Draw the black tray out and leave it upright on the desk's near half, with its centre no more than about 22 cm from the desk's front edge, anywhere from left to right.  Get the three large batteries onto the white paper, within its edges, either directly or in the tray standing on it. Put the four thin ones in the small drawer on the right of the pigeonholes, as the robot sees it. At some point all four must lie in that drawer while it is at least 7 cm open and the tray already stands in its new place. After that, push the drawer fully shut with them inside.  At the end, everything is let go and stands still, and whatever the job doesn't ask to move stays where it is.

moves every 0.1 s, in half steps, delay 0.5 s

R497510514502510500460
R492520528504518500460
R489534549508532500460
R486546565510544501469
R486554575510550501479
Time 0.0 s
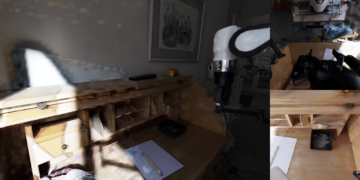C512 R598557394509600495424503435083e672471310

R483558579512552501488
R483560581512554501500
R481558583512554501500
R481556585512554501500
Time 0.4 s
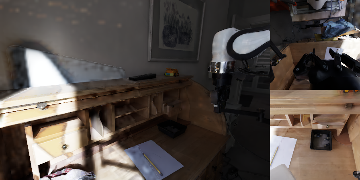C512 R596559398507600497418504442056e669470312

R481554587512554501500
R479554589512552501500
R479554591512552501500
R482538569508538500500
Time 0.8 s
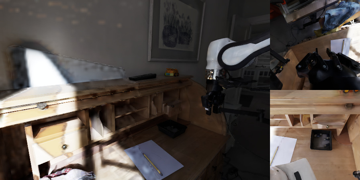C512 R594568409504600500406504466039e662468318

R482538569508538500500
R480538573508542502500
R485528561508534500500
R482536567508536502500
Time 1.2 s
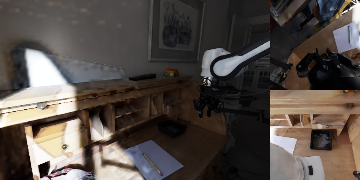C512 R591577420503600505400503492039e655467327

R480542573510540503500
R485532561508532502500
R482540567508536502500
R480544573508540504500
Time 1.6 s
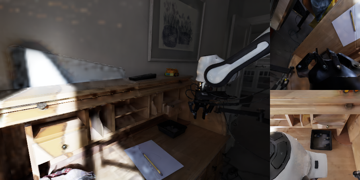C512 R589583429502600509401501512039e650468335

R482534563508532504500
R482540569508536504500
R482544575508540504500
R486536565508532504500
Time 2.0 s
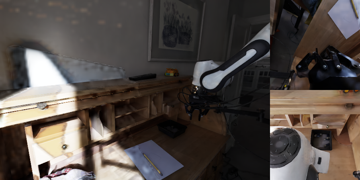C512 R586589437502599512404498529039e646469343

R484542571508536504500
R486544577510538507500
R488536567508532504500
R486538565508530504500
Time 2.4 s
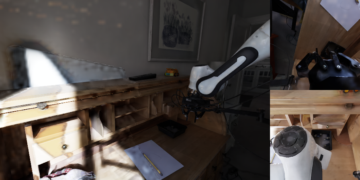C512 R584595446502599515411494545039e642472351

R485534559508530504500
R485530555508528504500
R485526549506524504500
R490520539506518502500
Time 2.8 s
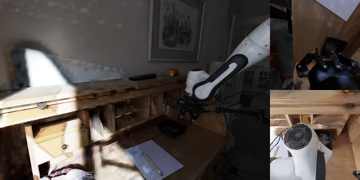C512 R582601454501598519420490560039e638475359

R492514536506514502500
R492512532504512500500
R492510530504512500500
R492510530504512500500
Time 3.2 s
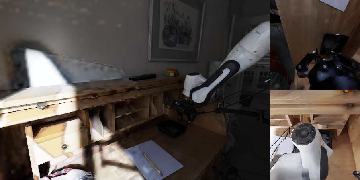C512 R580606461501598521430485570039e635479365

R494512528504512500500
R494512528506512500500
R497510524504510500500
R497506520504506500500
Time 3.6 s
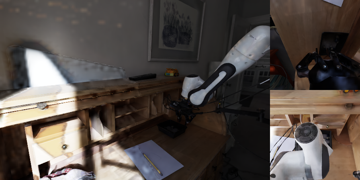C512 R579608465500597523435483574039e633481368

R497502516
R497500512
R499498510
R499498510
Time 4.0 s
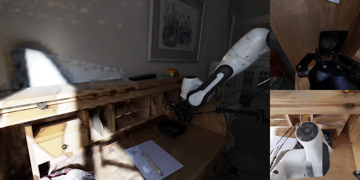C512 R579610468501597523439482577039e632483370

R500500508
R500502506
hold
hold
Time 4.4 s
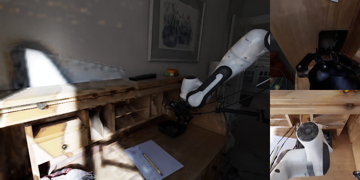C512 R578610469500597524440481578039e632483371

hold
hold
hold
R504526498
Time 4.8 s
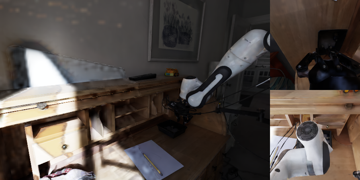C512 R578610470501597525441480578039e631484371

R508556496
R510582503
R510598507
R505590510
R503578516
R499562520
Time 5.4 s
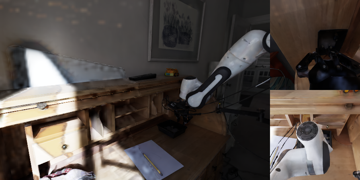C512 R578612470501597525441480578039e631485372

R497542518
R495524512
R496508508
R496500504
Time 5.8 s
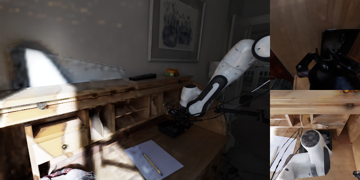C512 R580625470501597525441481578039e628490377

R498496502
R500498500500500500460
R502498500500500500460
R502498500500500500463
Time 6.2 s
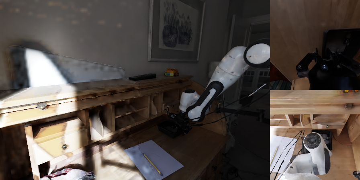C512 R580632472501597525441481578039e625495381

R502498500500500500472
R500498500500500500481
R500498498500500500491
R500498498500500500494
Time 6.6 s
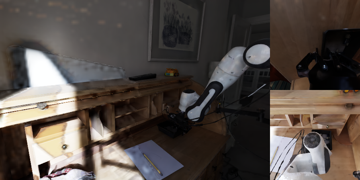C512 R580632473501597525441480578032e625495381

R500498498500500500494
R500498498500500500494
hold
hold
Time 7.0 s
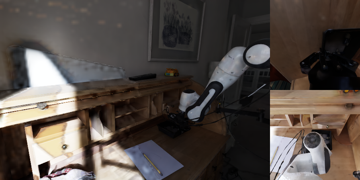C512 R580632473501597525441480578006e625495381

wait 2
R500488498
R500476498
R500460498
R500444498
R502450496
R504460492
R505476488
R505486486
R505490484
R505490486
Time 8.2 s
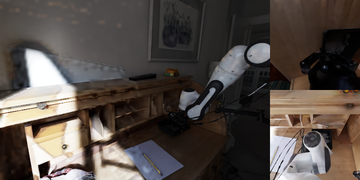C512 R579630474501597526441479578006e625494381

R503490488
R500490492
R500492494
R500498498
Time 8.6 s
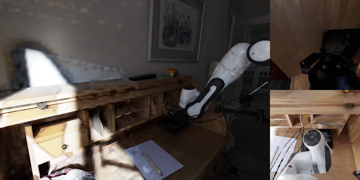C512 R579626475501596527441479578006e626492379

hold
hold
R500504502
hold
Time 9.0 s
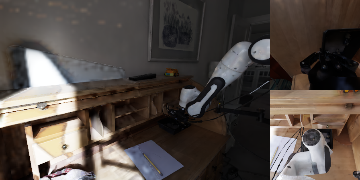C512 R580625473502597526441480578006e627491379

R498502504
R498502504
R498502504
R498502504
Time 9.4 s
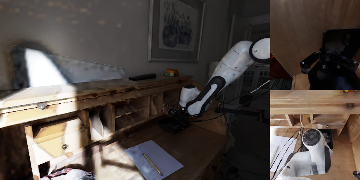C512 R580624472501597525441481578006e627491378

R498502504
R487502475500502500494
R475502448500504500494
R466500424
R461496406502508500494
R464490402504510500494
R480486427506508500494
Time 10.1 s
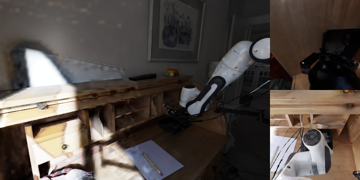C512 R580624472501597525440481578006e627491378

R484484431506508500494
R486484431506508500494
R480486421508510500494
R484486437508508500494
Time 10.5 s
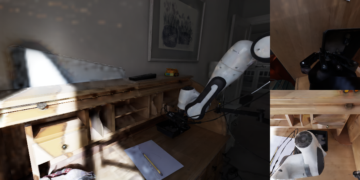C512 R575626464501597523441483579006e625490376

R480486431508508500494
R478486429508508502494
R476486421506508502494
R484486437506508502494
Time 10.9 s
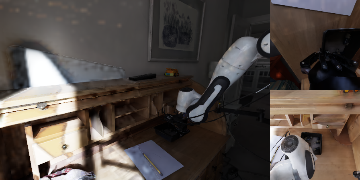C512 R570626452502598522442484580006e623487370

R482486435506508502494
R480486431508508502494
R476486421506508502494
R482486437506508502494
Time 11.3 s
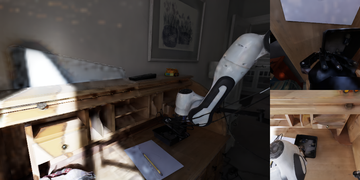C512 R565626440504597522445484582006e621484364

R482486435506508500494
R482486433506508500494
R480486423506510500494
R487486439506508498494
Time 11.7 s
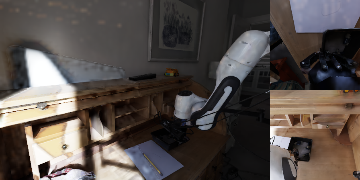C512 R561626431504597522446483583006e620482360

R486484435506508498494
R484484433506508498494
R482484429506510500494
R485486439506508500494
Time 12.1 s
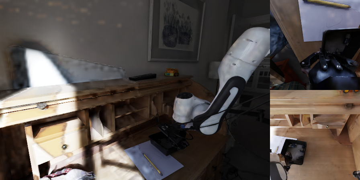C512 R556626418503597522448483584006e619481355

R489494447506508500494
R492500458506506500494
R494504466506506498494
R496504472506506498494
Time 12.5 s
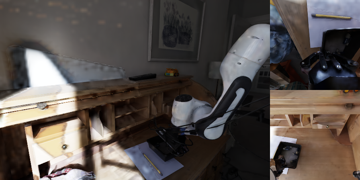C512 R551626407504597522450483585006e618480351

R493504476504506500494
R495504484504506500494e487502477
R498508492504504500494e483504479
R500514498504504500494
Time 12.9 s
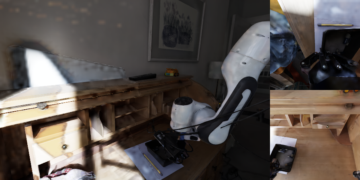C512 R548626399504597522452483586006e617479348

R500520500
R500524504
R496522506504504502494
R494516506504504504494
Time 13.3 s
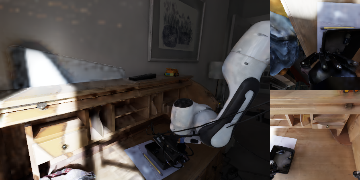C512 R547627395505597523452482586006e617479347

R490508505504504504494
R488504505504504504494e485506485
R488502505504504504494e487504485
R488504505504504504529
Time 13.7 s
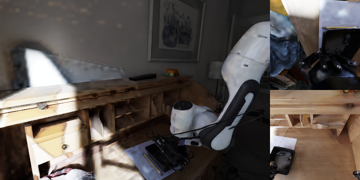C512 R548629394507597523452483586006e615480345

R490504503504502504529
R494504504502502502528
R500504504502502502519
R502504502500502500510
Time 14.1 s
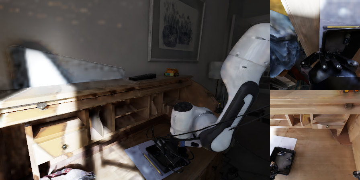C512 R549630394507597523452483586006e614481345

R502504500
R502504498
hold
hold
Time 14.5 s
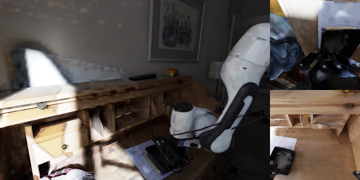C512 R547630395505597524453481586029e613481344

hold
hold
hold
hold
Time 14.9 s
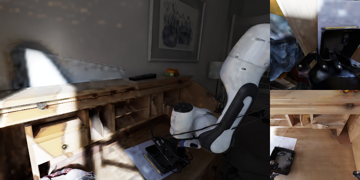C512 R547630395505597524454481587035e612481344

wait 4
R498472492
R497446486
R499410486500496500510
R505380484500494498510
R519386513500480498508
R532402540500466498500
R541434546498466496500
R553454563500462494500
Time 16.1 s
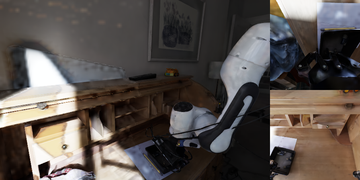C512 R546628395504597525454480587036e614480343

R552464571500458494500
R543470561502462496500
R538470564504458498500
R538466568504454498500
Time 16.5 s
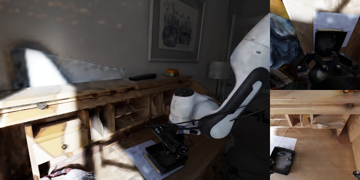C512 R544614397501597526447478582045e623475342

R535470556504460498500
R537468562506460498500
R536466566508456496500
R531472554506462496500
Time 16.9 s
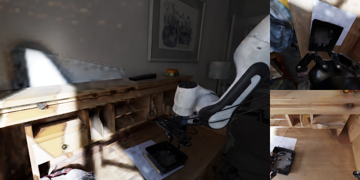C512 R549609407499596527434479572045e628473344

R535470560508460496500
R532466568510456497500
R529470556508462496500
R530468564510460495500
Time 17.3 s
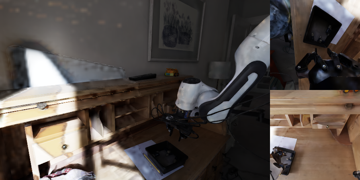C512 R552605418494596529422478558045e631473346

R530464570512456493500
R523470555510464495500
R526468564512462493500
R528468572515456491500
